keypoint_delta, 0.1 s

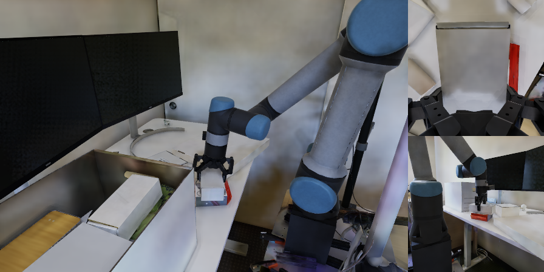R 26 514 755, -11 99 0, 99 11 3, 76. Camera 588, 0 41 91, 100 0 0

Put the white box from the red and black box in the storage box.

R501477500503499502494499502
